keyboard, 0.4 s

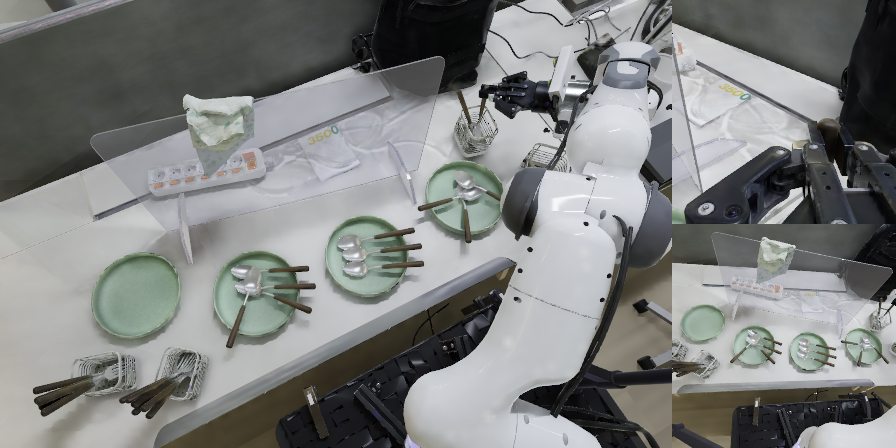R 365 839 700, -88 29 37, 39 0 92, 15. Camera 1039, 0 92 38, 100 0 0

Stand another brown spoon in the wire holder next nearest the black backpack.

> a1 r2 l1 z15
